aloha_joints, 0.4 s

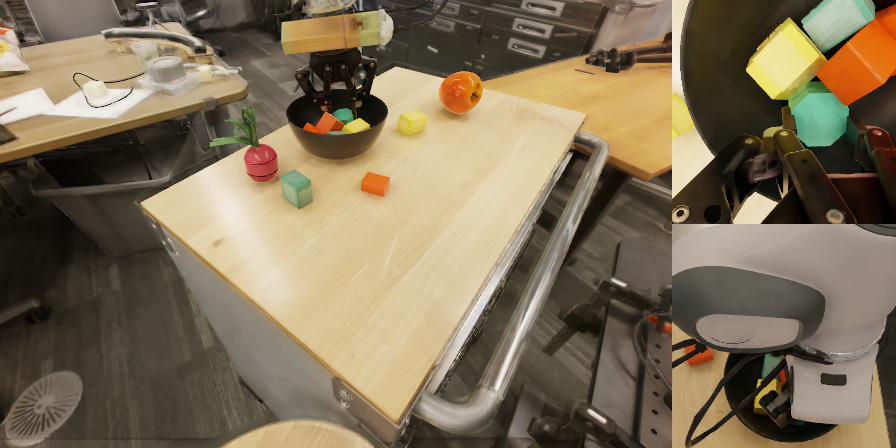R joints 1 41 -5 -77 -2 113 51, 705 -48 38, -11 -8 -99, 79 60 -13, 37. Camera 359 392 313, 46 -54 -70, -78 -63 -2
[0.023, 0.716, -0.090, -1.349, -0.029, 1.969, 0.891, 0.42]

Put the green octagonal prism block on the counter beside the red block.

[-0.010, 0.549, -0.071, -1.425, -0.022, 1.877, 0.713, 0.00]
